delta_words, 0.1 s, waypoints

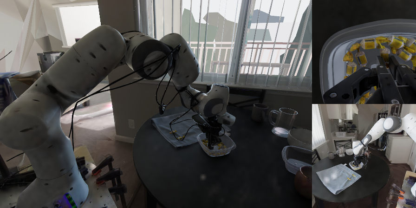R 286 581 728, -1 100 0, -18 0 98, 15. Camera 601, -1 41 91, 100 1 0

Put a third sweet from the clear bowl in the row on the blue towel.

R ccw 1 close 15
